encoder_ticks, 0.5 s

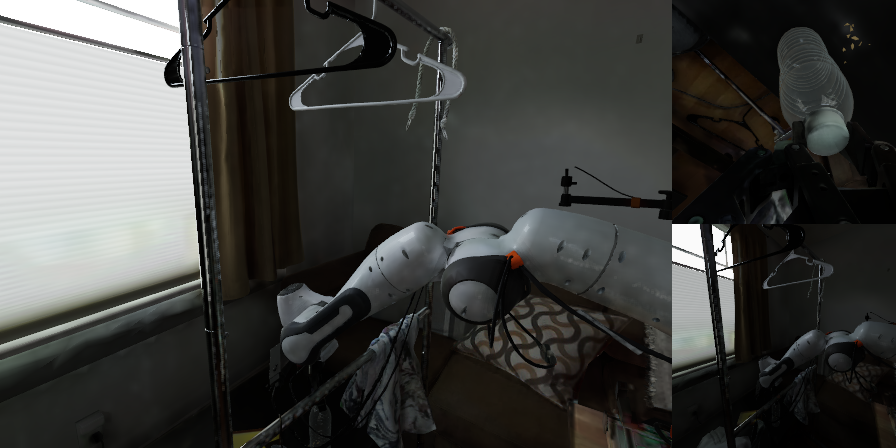R joints 11 72 -12 -62 4 124 137, 712 2 211, -14 -16 -98, 71 -71 2, 31. Camera 210 611 861, 58 -79 -19, -81 -59 0
2171,2863,1909,1347,2098,3454,3612,31

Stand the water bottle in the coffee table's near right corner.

2172,2839,1909,1323,2098,3440,3601,0
